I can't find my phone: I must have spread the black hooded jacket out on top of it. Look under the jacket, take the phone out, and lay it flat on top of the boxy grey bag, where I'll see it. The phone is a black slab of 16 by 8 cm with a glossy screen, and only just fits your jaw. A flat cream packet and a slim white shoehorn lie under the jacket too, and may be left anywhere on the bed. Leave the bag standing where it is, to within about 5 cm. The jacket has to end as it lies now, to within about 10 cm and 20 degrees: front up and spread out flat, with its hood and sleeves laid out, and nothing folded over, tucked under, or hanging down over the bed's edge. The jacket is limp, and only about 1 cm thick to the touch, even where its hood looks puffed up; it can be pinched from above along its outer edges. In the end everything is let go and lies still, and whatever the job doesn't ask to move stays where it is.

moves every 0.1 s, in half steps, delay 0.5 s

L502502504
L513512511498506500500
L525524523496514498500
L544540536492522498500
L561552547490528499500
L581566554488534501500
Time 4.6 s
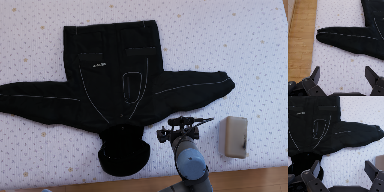C575 R535771289497587549600499509087 L350771277495587549600501508088

L599578555486540501500
L623590554484544501500
L645602548484548503500
L664612539484552505500
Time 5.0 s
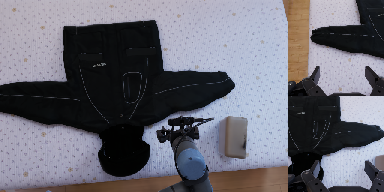C575 R535771289497587549600499509087 L357777283501589546600501496088

L681620522482554507500
L696626502482556509500
L705630477483556511500
L708634453485558513500
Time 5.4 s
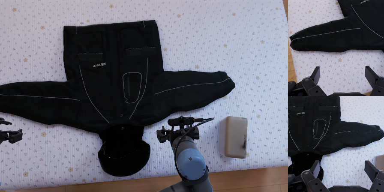C575 R535771289497587549600499509087 L378792293512593536595500470088

L705634429487558513500
L695634406489558515500
L680628386489556515500
L662622373491552517500
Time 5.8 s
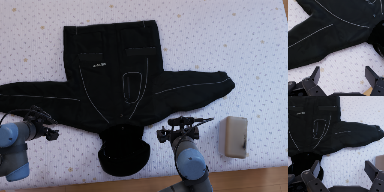C575 R535771289497587549600499509087 L412814294517596521579500439088

L639614367493550516500
L615606366495546514500
L591592371497542512500
L570578384499534510500
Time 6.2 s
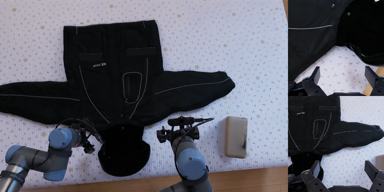C575 R535771289497587549600499509087 L448838279513599507551500414088

L553564401499528510500
L534548426498520508500
L520530455500512506500
L507512482
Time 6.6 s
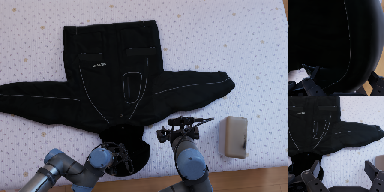C575 R535771289497587549600499509087 L471858255505600501524500403088

L502504496
hold
hold
hold
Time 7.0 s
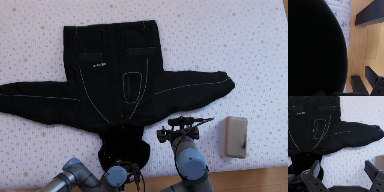C575 R535771289497587549600499509087 L478867240500600500510500400088

L500502500500500500464
L500504502500500500464
L500504504500500500465
L500504504498500500481
L502504504
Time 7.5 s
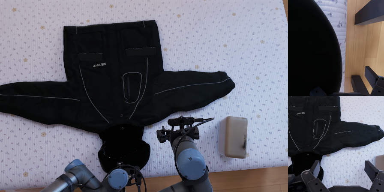C575 R535771289497587549600499509087 L479867239499600501509501400088

L502504504
L502502506
L502502506
L504502506
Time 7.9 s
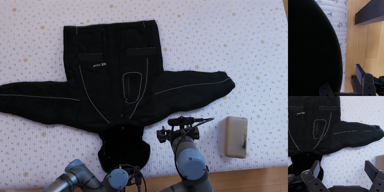C575 R535771289497587549600499509087 L479868240499600500510500400052

L504504506
L504502506
L502502506
L502502506
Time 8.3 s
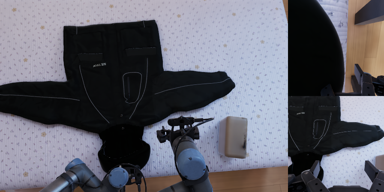C575 R535771289497587549600499509087 L479869240499600500510500400052

L502504504
L502504502
L502504502
L500504500
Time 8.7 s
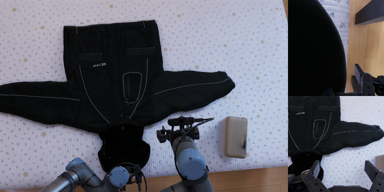C575 R535771289497587549600499509087 L479870241499600500510500400052

L500506500
L500506500
L502506500
L500506500
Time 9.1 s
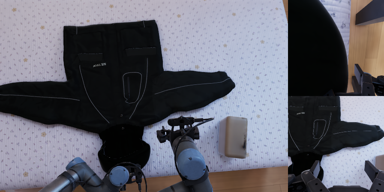C575 R535771289497587549600499509087 L479870242499600500510500400052

hold
L500504500
L502504500
L500506500
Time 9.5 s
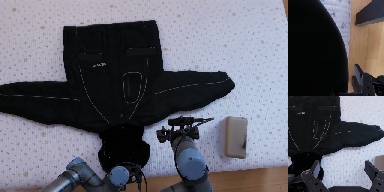C575 R535771289497587549600499509087 L479871242499600500510500400052

L500506500
L500506500
L500500500
hold
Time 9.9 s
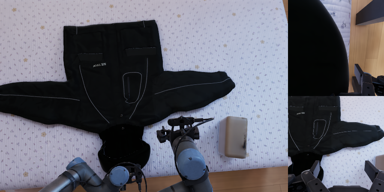C575 R535771289497587549600499509087 L479872242499600500510500400052

hold
L500496500
L500494500
L502494502
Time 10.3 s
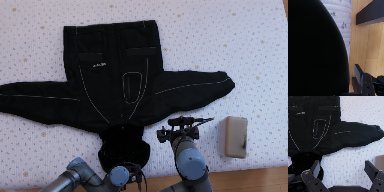C575 R535771289497587549600499509087 L479873242499600500510500400052

L502494502
L502496502500500500460
L500498500500500500460
L502498502500500500460
L502498500500500500464
L500500498500500500479
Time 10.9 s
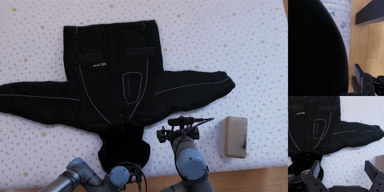C575 R535771289497587549600499509087 L479872242499600500510500400052

L500500498500500500488
L500500500500500500489
L500500500500500500489
L500500500500500500489
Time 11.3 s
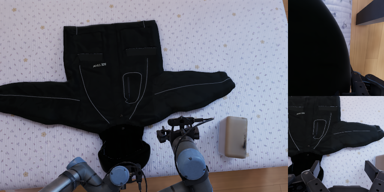C575 R535771289497587549600499509087 L479872242499600500510500400012

hold
hold
hold
hold
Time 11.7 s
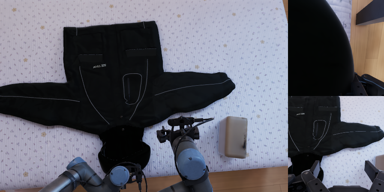C575 R535771289497587549600499509087 L479872242499600500510500400011

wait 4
L501476510500502500490
L499452520500504498490
L497420552504506498490
L496410574506506500490
L495410600512504501490
L494418606516502501490
L492426613518500501490
L492426613516500501490
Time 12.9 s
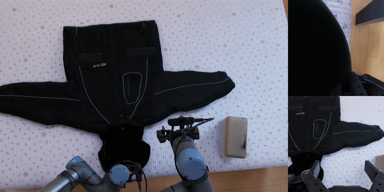C575 R535771289497587549600499509087 L479865245500600500507500400011

L492428613516500501490
L492430613516500501490
L492430613516500501491
L492430613516500501491
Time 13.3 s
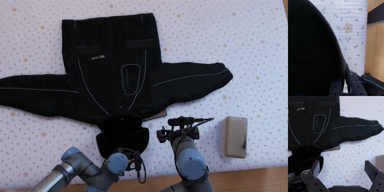C575 R535771289497587549600499509087 L478850263499600509506509401010

L492430613516500501491
L492430611516500501491
L492428611514500501491
L492426607516500501491
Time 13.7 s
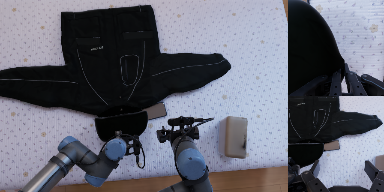C575 R535771289497587549600499509087 L477837284499598519506519402009

L490420607516500501491
L489418603518500503490
L489414601518500503490
L489414599520500503490
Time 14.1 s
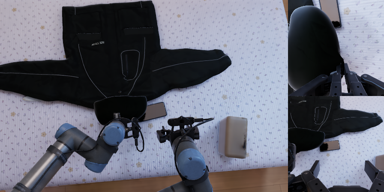C575 R535771289497587549600499509087 L476824303499596528506528404009

L487412599520500501490
L487412601520500501490
L489412599518500501490
L489412599518500501490
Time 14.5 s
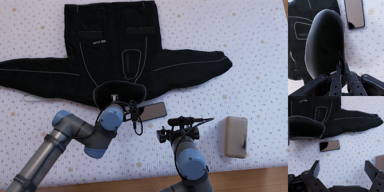C575 R535771289497587549600499509087 L475809322498592539505539408010

L489414599518500501490
L487414599518500501490
L487412601520500503490
L487412599520500503490
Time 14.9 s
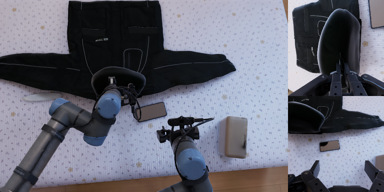C575 R535771289497587549600499509087 L473793340497587550505550414010

L487414599520500503490
L487412599518500501490
L485414599518500501490
L485414599518500501490
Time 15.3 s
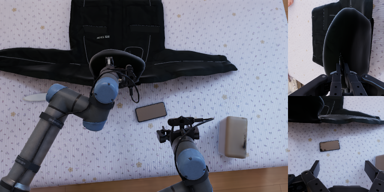C575 R535771289497587549600499509087 L471777358497580560505560420010

L487414599518500501490
L487412599518500503490
L489444563512498501490
L493476526506498502490
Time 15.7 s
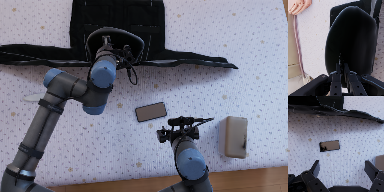C575 R535771289497587549600499509087 L469761376497572569504569428010

L498502500
L498494500
L498496500
hold
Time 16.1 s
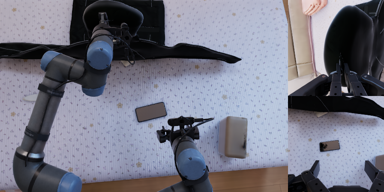C575 R535771289497587549600499509087 L467746393496564577504577436010

hold
L498496500
L498496500
hold
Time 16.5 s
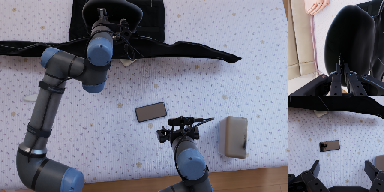C575 R535771289497587549600499509087 L467747393495564576504577436010

hold
hold
R498504504500502500500
R493512514496506504500
R485528529494514506500
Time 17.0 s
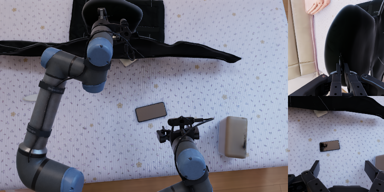C575 R535771289497587549600499509087 L467746393495564577504577436010

R478546545491522511500
R471562558489530513500
R468580568483534517500
R464596572481540519500
R464610574481546519500
R464626574479552517500
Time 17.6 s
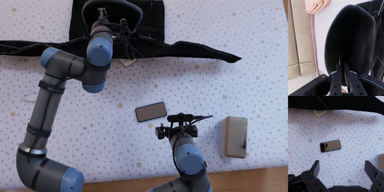C575 R533775293498588547600502501087 L467746393495564577504577436010

R466638572477554517500
R467650566477556515500
R471656558479558513500
R474660547479560511500
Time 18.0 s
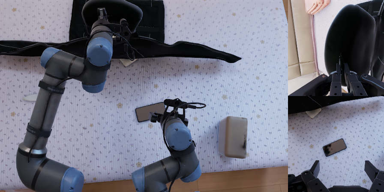C575 R526791306498593537596512476087 L467746393495564577504577436010

R478660537479558511500
R483658527478556509500
R489654517480554507500
R492644508480550505500
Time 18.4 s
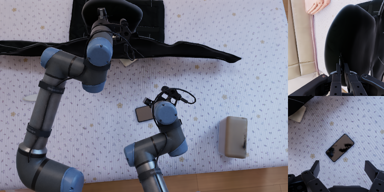C575 R520817319499597525580515442087 L467746393495564577504577436010

R496630500482546503500
R498612496486540503500
R500592494490534501500
R500568494492524500500
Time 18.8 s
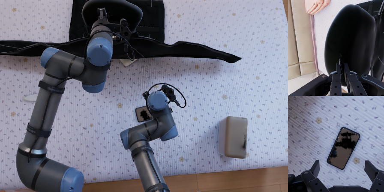C575 R517846325500599512554510416087 L467746393495564577504577436010

R500542496494514500500
R500520496496506500500
R500506498
hold
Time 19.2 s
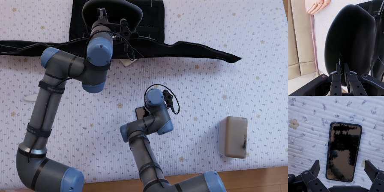C575 R516867324500600503529502404087 L467746393495564577504577436010

hold
hold
R500502502
R500504502
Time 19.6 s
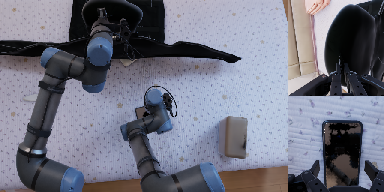C575 R516872324500600500523500403087 L467746393495564577504577436010

R502506502
R502506502
R502506502502498500500
R500506500
R502506500
R502506500
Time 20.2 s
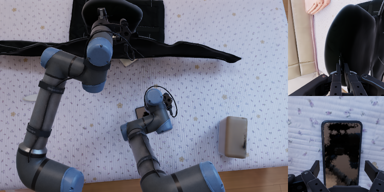C575 R516873324500600499523499403087 L467746393495564577504577436010

R502506500
R502506500
R500506498
R502508498
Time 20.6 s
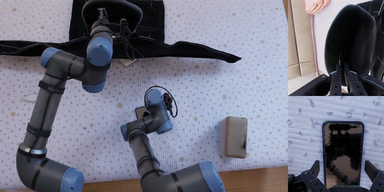C575 R516873324500600500524500403087 L467746393495564577504577436010

R502508498
R502508498
R502506498
R502506498
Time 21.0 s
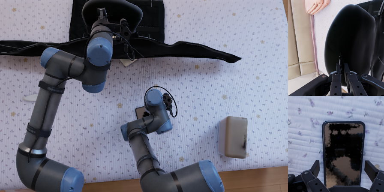C575 R516874324500600500524500403087 L467746393495564577504577436010

R500506500
R500506498
R502504498
hold
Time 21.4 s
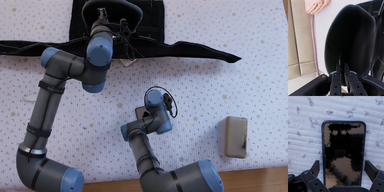C575 R516875324500600500524500403087 L467746393495564577504577436010

hold
hold
R500502500500500500482
R500500500500500500482
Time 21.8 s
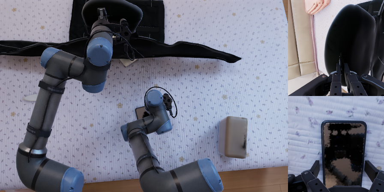C575 R516876324500600500524500403087 L467746393495564577504577436010

R500500500500500500483
R500500500500500500490
R500500500500500500489
R500500500500500500489
hold
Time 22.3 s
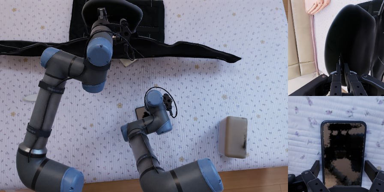C575 R516876324500600500524500403080 L467746393495564577504577436010

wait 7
R508476498
R514454495
R543428486500492502490
R565422479500484502490
R589422471500476502490
R590428467500474500490
R594432467502474500490
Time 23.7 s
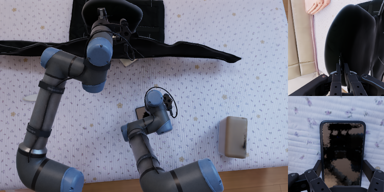C575 R518873323501600500524500403080 L467746393495564577504577436010

R594432467502476500490
R596432467500476500490
R596430467500474500490
R595430469500474500490
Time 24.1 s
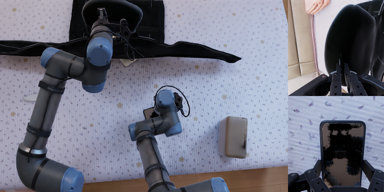C575 R532860319500600500536500407080 L467746393495564577504577436010

R595430469502474500490
R595430469502476500490
R596430467502476500490
R596430467500476500490
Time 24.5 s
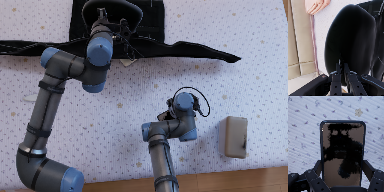C575 R549848312500600499550499414080 L467746393495564577504577436010

R595430469500474500490
R595430469500474500490
R595432469502474500490
R561454479502484500490
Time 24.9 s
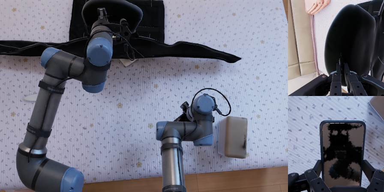C575 R567836306500600500563500423080 L467746393495564577504577436010

R526478493502494500490
hold
hold
hold
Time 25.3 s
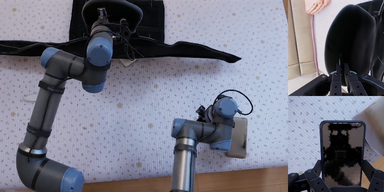C575 R584824300500600499575499434080 L467746393495564577504577436010

hold
hold
hold
hold
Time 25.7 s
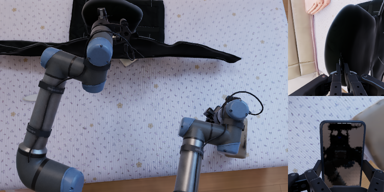C575 R587821299500600500577500436080 L467746393495564577504577436010

R504502500500498500490
R516508497500492500490
R534514492500482500490
R552522489500474500490
R565528485500468500490
R573534480500464500490
R579534476500462500490
R579536472500460500490
R577536470500462500490
R570534468500464500490
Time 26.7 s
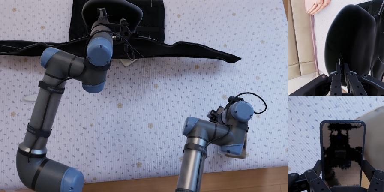C575 R595824297500600500585500448080 L467746393495564577504577436010

R561530471498470500490
R547524476498476500490
R531516484500486500490
R516508493500494500490
